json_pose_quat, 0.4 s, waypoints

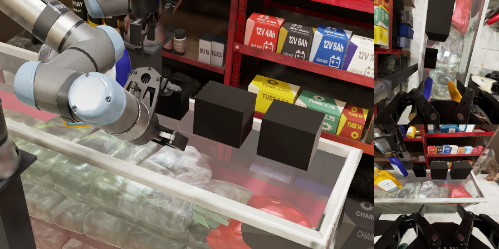R 450 -327 229, 0 67 -74, 100 0 0, 88. L 228 0 221, -1 0 -100, 16 -99 0, 88. Camera 838 -1043 894, -33 72 -61, 90 44 3
{"right": {"position": [0.450, -0.327, 0.229], "rotation": [0.255, -0.660, -0.659, -0.254], "gripper": 0.088}, "left": {"position": [0.228, 0.000, 0.221], "rotation": [0.000, -0.997, -0.078, 0.004], "gripper": 0.088}}

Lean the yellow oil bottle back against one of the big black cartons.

{"left": {"position": [0.089, -0.124, 0.235], "rotation": [0.001, -0.953, -0.303, 0.003]}}
